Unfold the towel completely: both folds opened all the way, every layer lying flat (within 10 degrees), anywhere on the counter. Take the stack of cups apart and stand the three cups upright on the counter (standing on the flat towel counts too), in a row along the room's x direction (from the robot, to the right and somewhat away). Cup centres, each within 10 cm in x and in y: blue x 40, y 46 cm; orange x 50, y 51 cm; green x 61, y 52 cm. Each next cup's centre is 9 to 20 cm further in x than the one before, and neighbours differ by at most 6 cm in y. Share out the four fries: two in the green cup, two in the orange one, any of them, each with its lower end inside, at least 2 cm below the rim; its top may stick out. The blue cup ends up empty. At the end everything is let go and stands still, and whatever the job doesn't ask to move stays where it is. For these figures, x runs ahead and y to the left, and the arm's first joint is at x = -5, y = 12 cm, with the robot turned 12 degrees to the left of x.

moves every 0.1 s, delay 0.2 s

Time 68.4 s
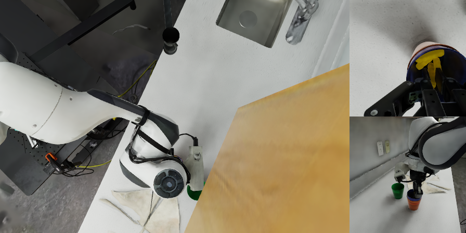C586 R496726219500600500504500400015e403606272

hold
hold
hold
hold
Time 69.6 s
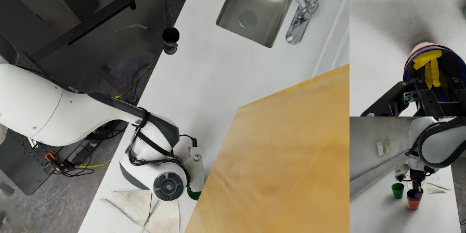C586 R496726218500600500510500401027e403606271

R497502497499495500500
R496501498499497500500
R495501499
R494501499
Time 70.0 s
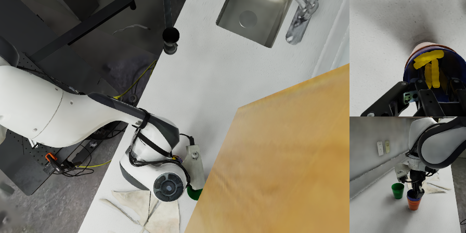C586 R496726218500600501517501401027e403607271

R493501499
R492501499
R493501499
R493500498
R494500498
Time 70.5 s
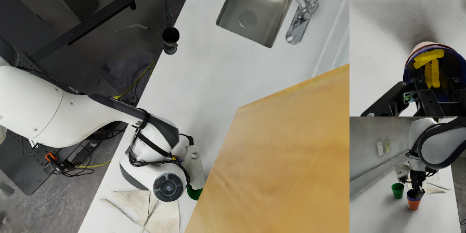C586 R495727218500600501517501402027e403606271

R494500498
R495499498
R496499499
R498499500
hold
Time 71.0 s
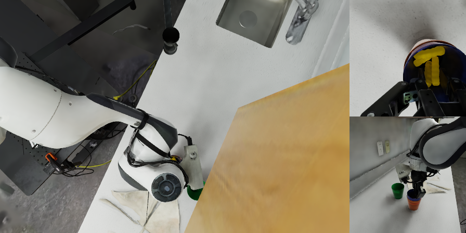C586 R494727217500600500518501402027e402606271

hold
hold
hold
hold
